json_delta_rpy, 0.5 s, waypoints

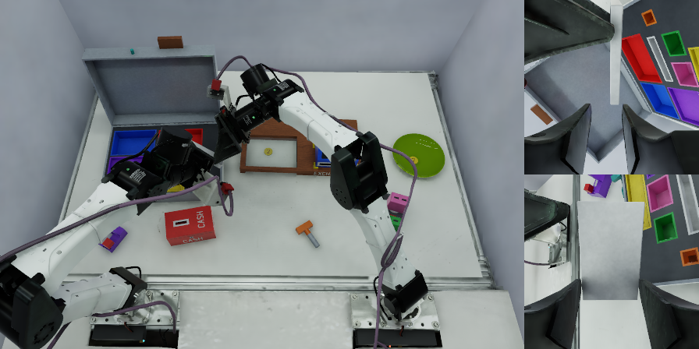R 344 120 176, -31 85 -42, 77 -3 -64, 59. L 315 182 226, 65 -27 -71, -55 47 -69, 31. Camera -166 6 976, 49 0 -87, 1 -100 0

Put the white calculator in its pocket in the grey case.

{"right": {"position": {"x": 0.5, "y": -0.9, "z": -2.2}, "rotation": {"roll": -0.4, "pitch": -0.1, "yaw": -0.2}, "grip": 0.53}, "left": {"position": {"x": -3.7, "y": 6.1, "z": -5.3}, "rotation": {"roll": 0.7, "pitch": 0.7, "yaw": 0.0}, "grip": 0.34}}
